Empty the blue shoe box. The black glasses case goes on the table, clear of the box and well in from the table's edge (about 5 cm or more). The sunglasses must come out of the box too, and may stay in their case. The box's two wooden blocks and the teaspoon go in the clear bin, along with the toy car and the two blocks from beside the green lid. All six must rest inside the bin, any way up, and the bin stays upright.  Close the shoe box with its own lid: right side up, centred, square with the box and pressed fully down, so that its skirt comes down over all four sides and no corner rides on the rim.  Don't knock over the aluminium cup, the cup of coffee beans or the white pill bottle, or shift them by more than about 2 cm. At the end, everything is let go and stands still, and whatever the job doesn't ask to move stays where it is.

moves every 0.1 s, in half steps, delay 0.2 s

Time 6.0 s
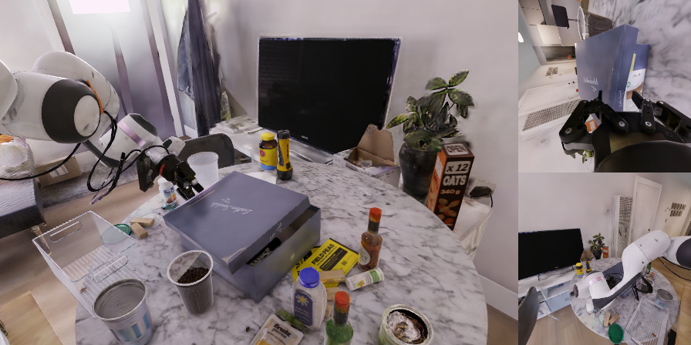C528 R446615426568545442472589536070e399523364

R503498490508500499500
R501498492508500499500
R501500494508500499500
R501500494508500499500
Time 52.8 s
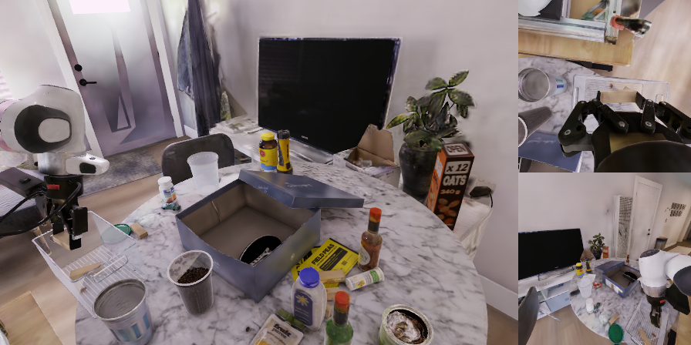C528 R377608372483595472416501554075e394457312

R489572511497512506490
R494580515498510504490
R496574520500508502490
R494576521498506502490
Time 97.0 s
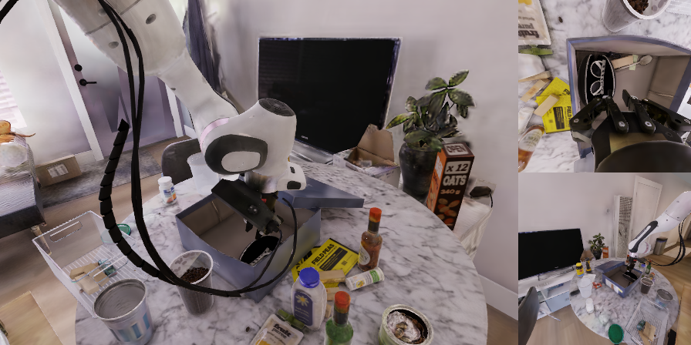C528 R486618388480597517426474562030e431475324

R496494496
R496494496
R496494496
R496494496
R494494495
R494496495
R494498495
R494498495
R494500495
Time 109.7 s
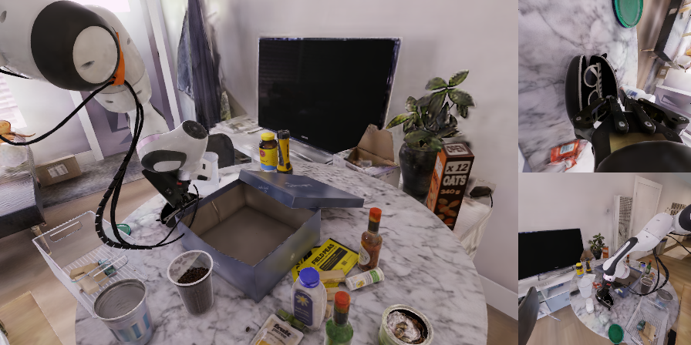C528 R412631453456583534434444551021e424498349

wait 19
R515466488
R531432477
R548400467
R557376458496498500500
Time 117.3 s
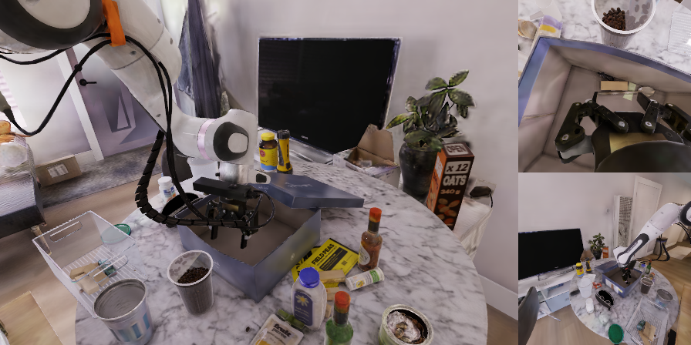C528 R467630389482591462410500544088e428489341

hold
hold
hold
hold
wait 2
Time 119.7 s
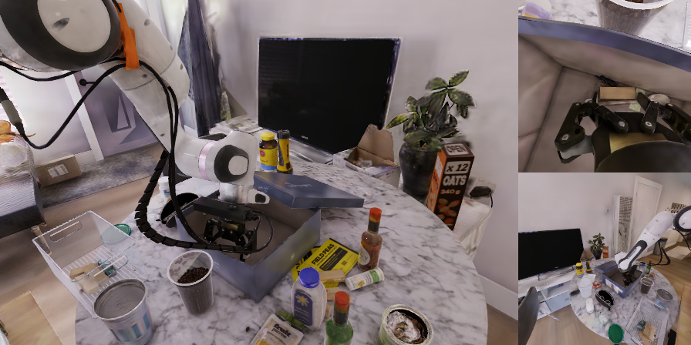C528 R465642384480590460410500544088e430495344

R496502496
R496498496
R498498496
R498498498
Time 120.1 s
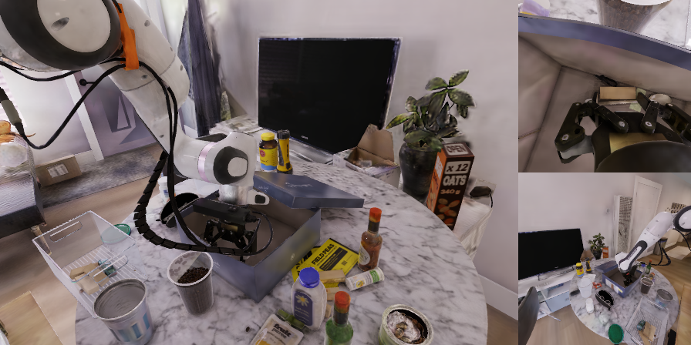C528 R465643384480590461410500544088e430495344

R498496498
R498496500
R500494500
R500492502
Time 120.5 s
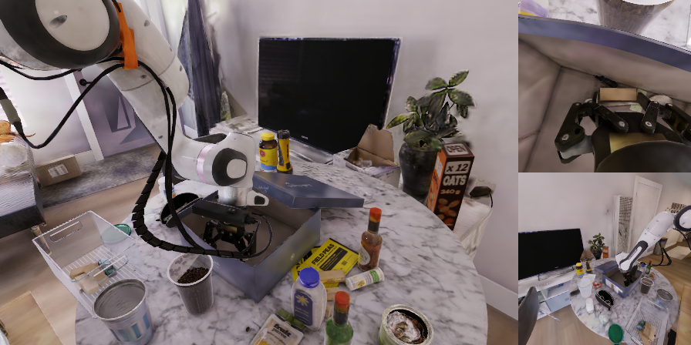C528 R465643384481591462410500544088e430494343

R500492502
R500494500
hold
hold
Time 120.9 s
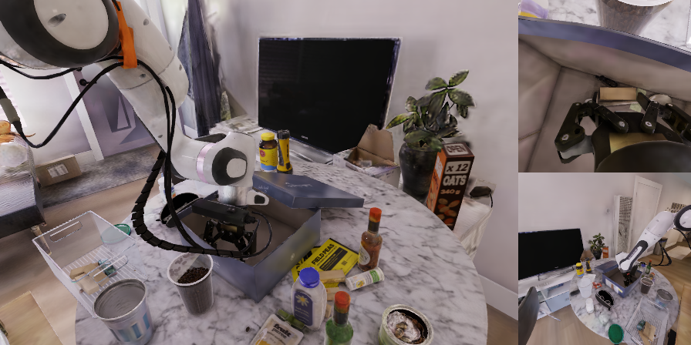C528 R465643384481591462411500545088e430494343

hold
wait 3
R498500500500500500460
R500500500500500500460
R500500500500500500460
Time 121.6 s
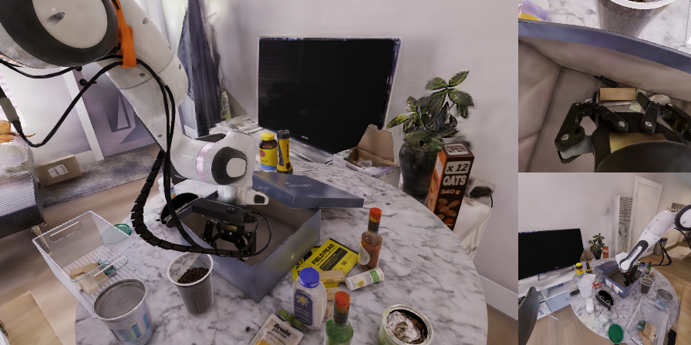C528 R465642384481591462411500545087e430494343

R500500500500500500460
R500500500500500500460
R500500500500500500460
hold
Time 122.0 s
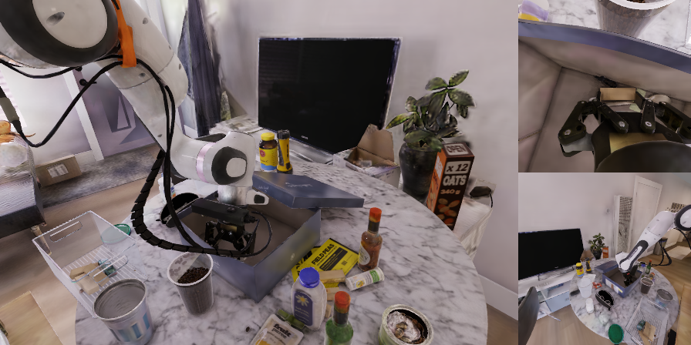C528 R465642384481591462411500545075e430493343

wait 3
R505500511502500498490
R510498521506500497490
R515498532511500495490
R520498542513500493490
R523462547513500495490
R525428549508500497490
R525394549506500497490
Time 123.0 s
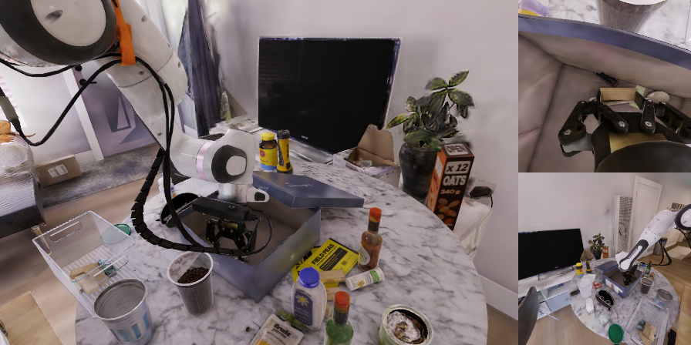C528 R466641386482592465411500545075e430492342

R521374544
R520360540
R520354536502502500490
R499352528502506500490
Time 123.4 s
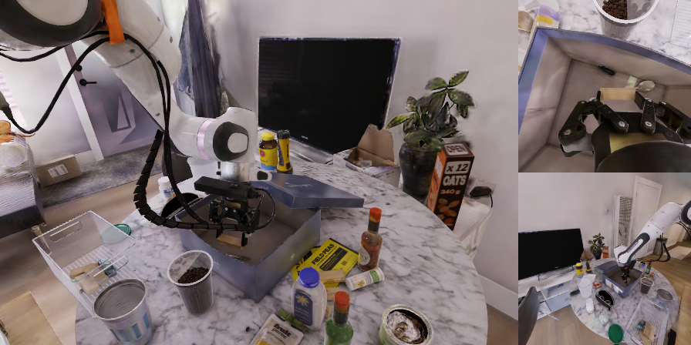C528 R470627392484593467411501545075e428487339

R480350520502508500490
R445394504502508502490
R420436494502506502490
R401476482502506502490
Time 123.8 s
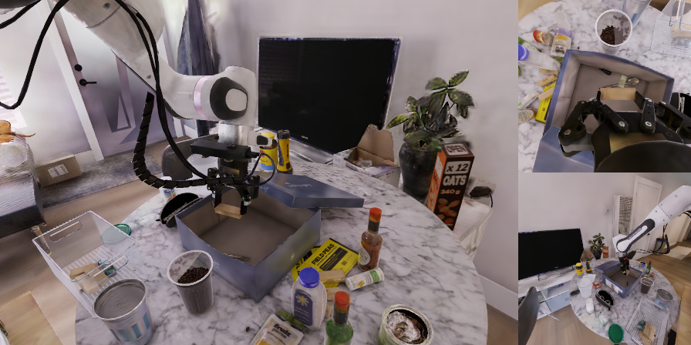C528 R470605396484593468412501547075e424478334

R414498481
R414504481
R415504483506504501490
R407502484508506499490
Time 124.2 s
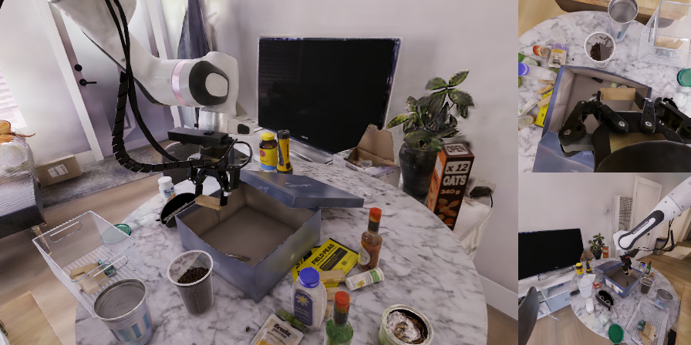C528 R458599393483592466413501548075e418471329

R427500490508506499490
R425498490508506499490
R421498488508506499490
R411498487508506499490
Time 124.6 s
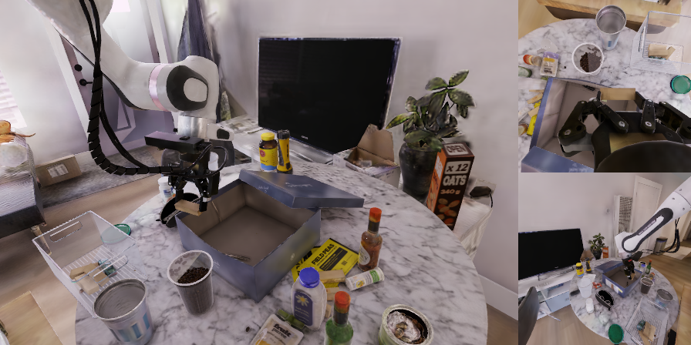C528 R445599390482592466413501550075e413467325

R428498492508504499490
R424496492508504499490
R422496492508506499490
R413498489508508499490
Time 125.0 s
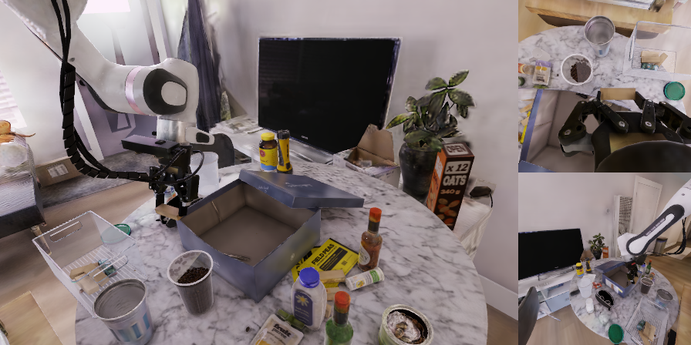C528 R435599387482592466414502551075e409463322

R430498495508506499490
R426496494508506499490
R422496494510506499490
R410496491510506499490
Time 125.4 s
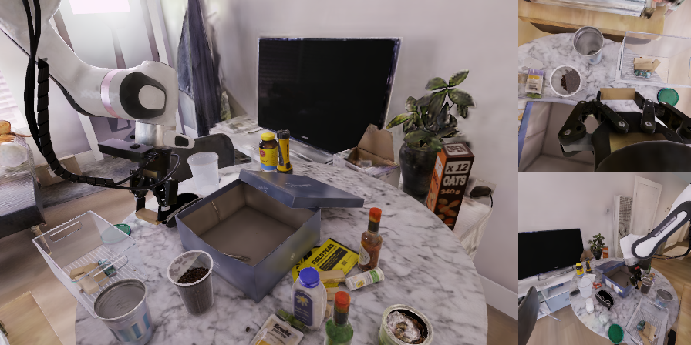C528 R423599384482592466415502552075e405461318

R428496494508506499490
R426494494508506499490
R422492496508506501490
R412494495508506501490
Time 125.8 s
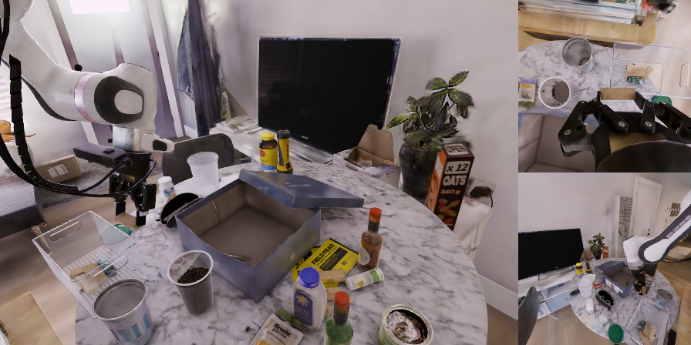C528 R411600380482593467416502554075e401458315

R430494499508506501490
R426494498510506499490
R422494496510506499490
R410494493510506499490
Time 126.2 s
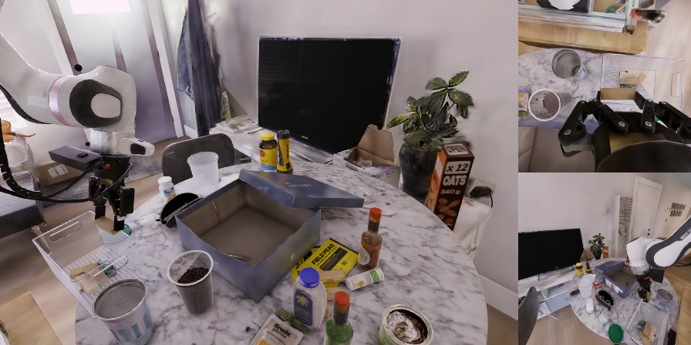C528 R400600377481592467416502555075e397457312

R428492498508506499490
R426498498508506499490
R424504498508506501490
R412512497508508501490
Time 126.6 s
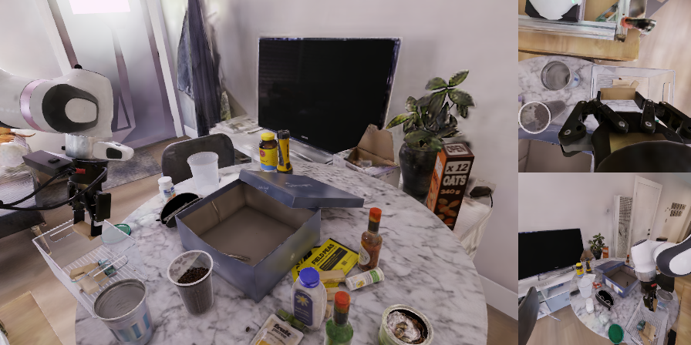C528 R389600374481593468417503556075e394456309

R432510501508506501490
R447532506508506501490
R465554510510508501490
R468576513508508503490
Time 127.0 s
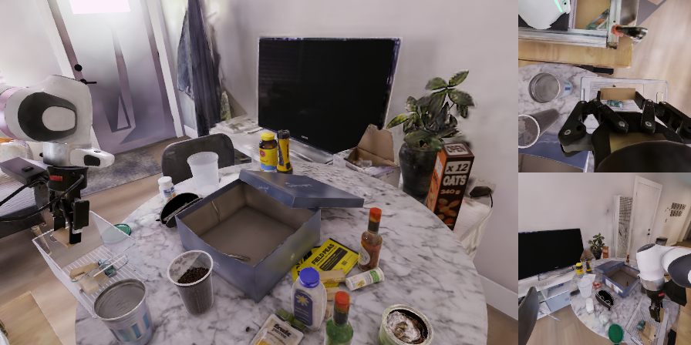C528 R379602371481593468418503557075e392455309

R474596515506508503490
R478606520504506502490
R482600522504506502490
R485594525
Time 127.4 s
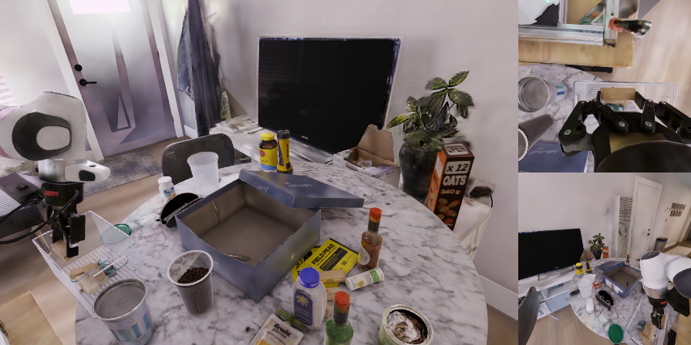C528 R376611370481594471419502559075e393457314

R489584527
R493572531
R494562534
R498550534
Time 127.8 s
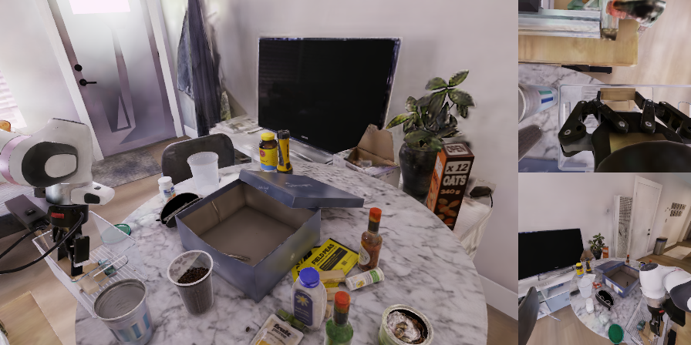C528 R375623368479594471420501561075e396463325

R501544532
R501538530
R501536530
R501534528
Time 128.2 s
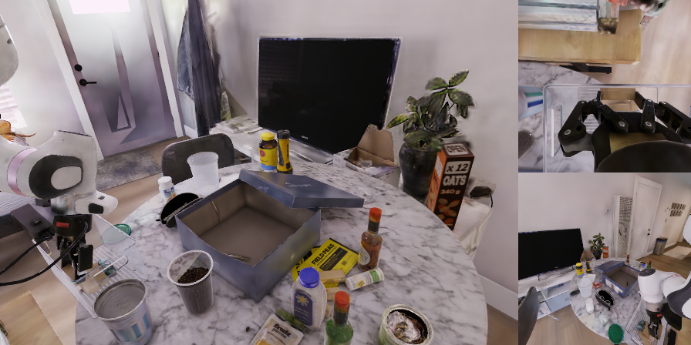C528 R374629369479593471421501561075e397467331

R503534528
R503534528
R503532528
R503526528
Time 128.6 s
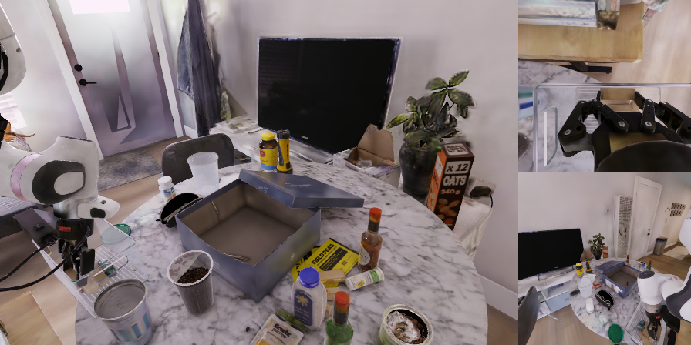C528 R374632369478593471421501561075e398469333

R503520528
R503516526
R503514526
R502512522
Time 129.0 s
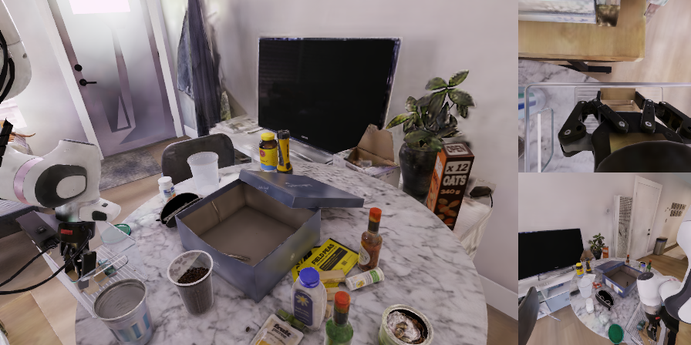C528 R374634370478593471421500561075e398470335

R501510514
R499506506500500500514
R500502502500500500513
R500500498500500500513
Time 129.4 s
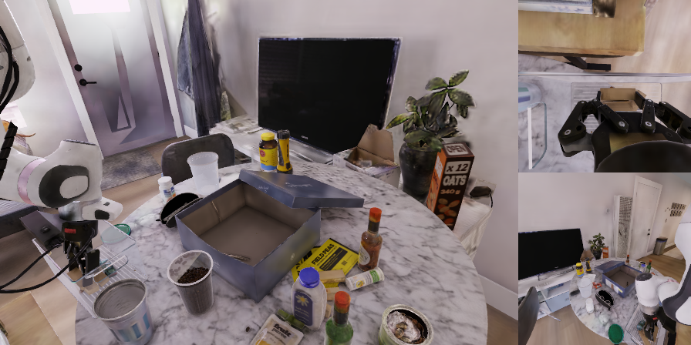C528 R374636373479594473420500561075e398472337

R502498498500500500506
hold
hold
hold
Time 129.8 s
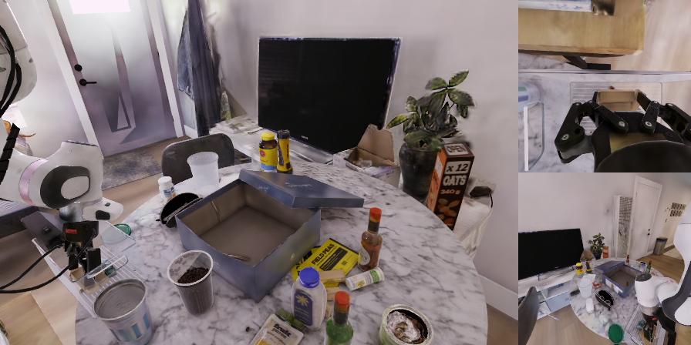C528 R374636373479594473420500561087e398472337

hold
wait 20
R500462504
R501424508
R501388510500502500500
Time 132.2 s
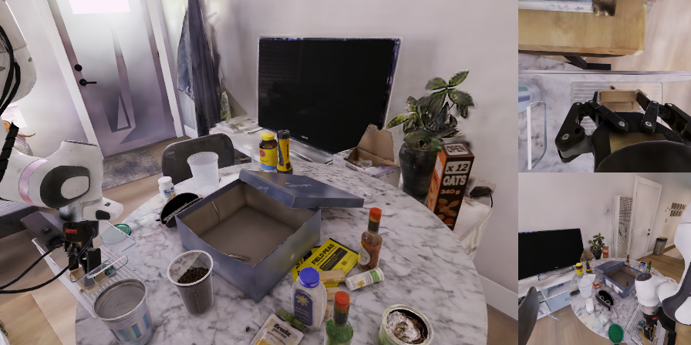C528 R375636373479594473421500561087e397470335

R501364508500504500500
R500352500503518494493
R496350496503532492493
R519378496503536490488
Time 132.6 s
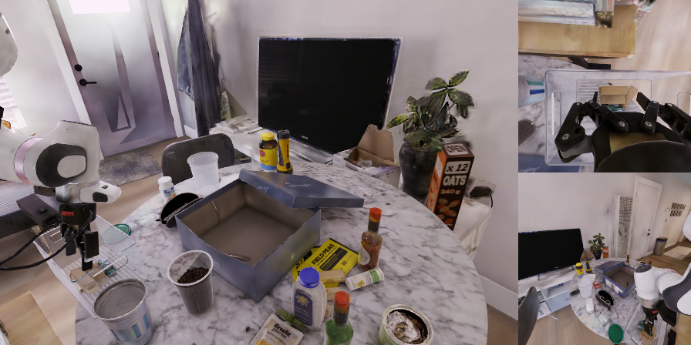C528 R376623375480594473421501561086e396464327

R544406499503536492494
R562434504503534492495
R578466508503532494495
R583486511500528496495
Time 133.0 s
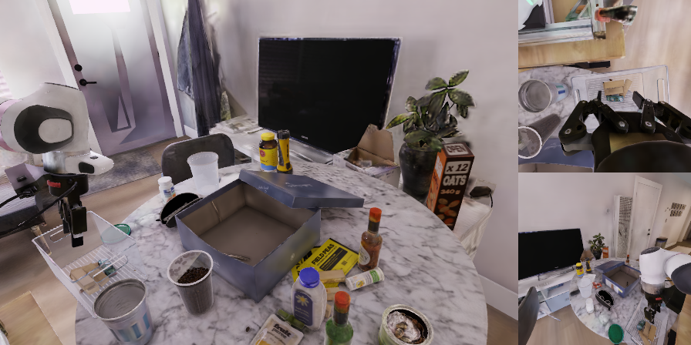C528 R380605376482596478431504572073e392456310

R589500511500526496500
R561504510498518498500
R562504519500518496495
R566502527501520494495
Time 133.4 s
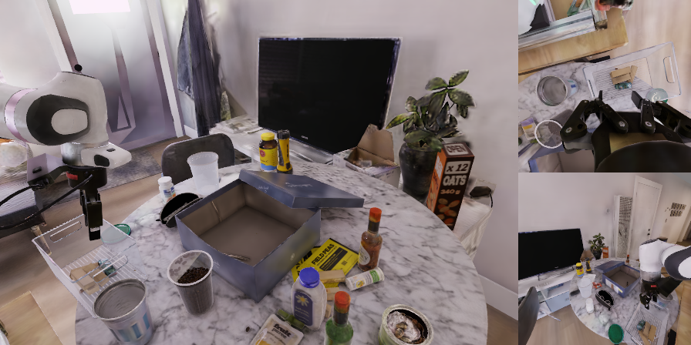C528 R394602376482597482442505581068e394454305

R577502534503522494500
R588504541503524494494
R594506544503526492494
R594510544503526492500
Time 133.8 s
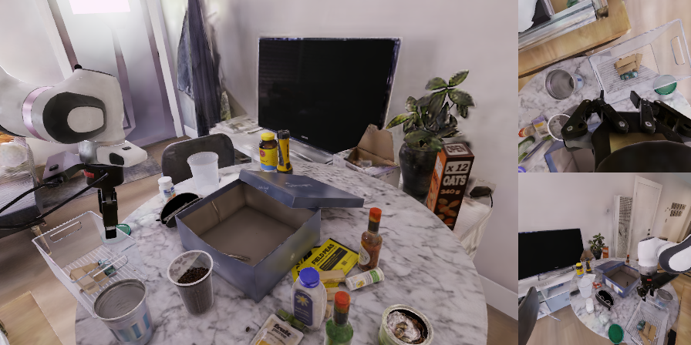C528 R406601377484597484451506587062e396455305

R594514546503524494495
R593516548503524494495
R595518548503524494500
R597520548503526492494
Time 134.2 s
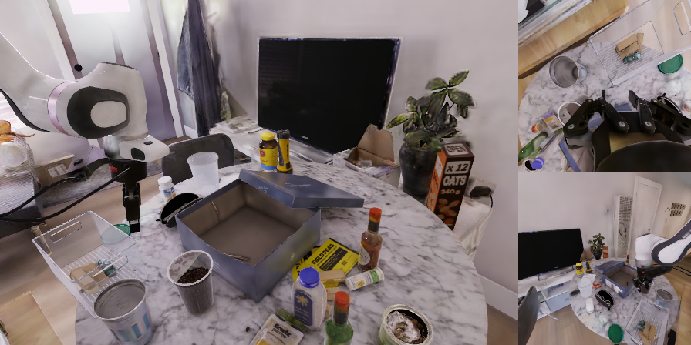C528 R418600380486598487461507592054e399455306

R599520549501526492494
R597520548501524492500
R599520549501524494495
R599520549503524494495
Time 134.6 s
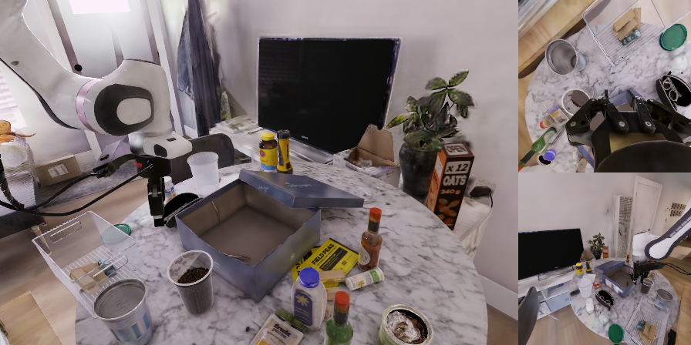C528 R432600383488599490473507596046e403456309

R602522547503526494500
R602524545501524492495
R604524545501524492495
R602526547501522492500
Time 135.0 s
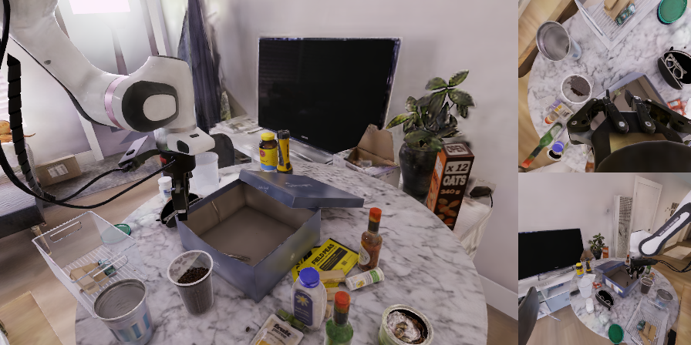C528 R446600387491599493486506599040e407459312

R602536547501524492488
R602548545501528492488
R594554542501528492491
R569580535501526492500
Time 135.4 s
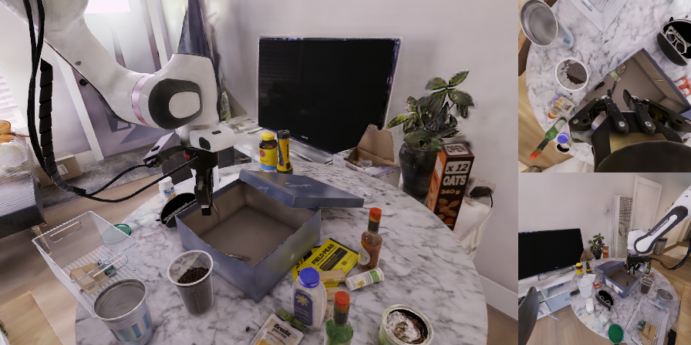C528 R460600390494600494498505600028e412461316

R545598529501526492500
R526608525501524492500
R516588522501516494500
R512578519500508496500
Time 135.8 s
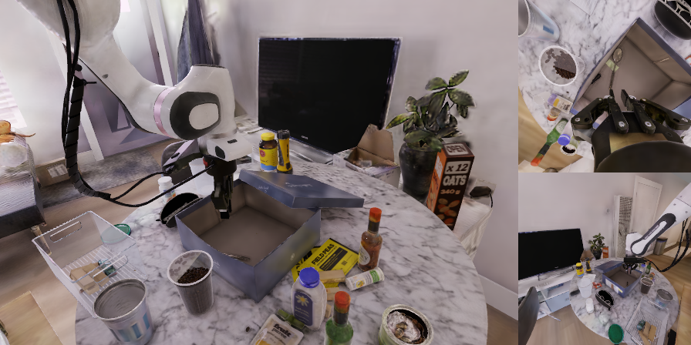C528 R469607392497600496512504599023e416466322

R510568519
R510564519
R508560519
R508558517
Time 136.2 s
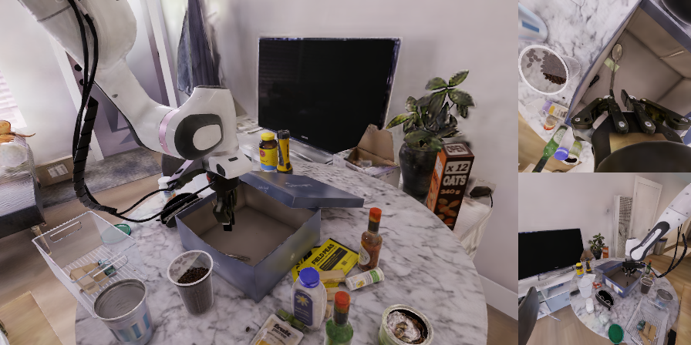C528 R470616393498600497517504599023e419470327

R506552517
R506548517
R506546517
R506546519
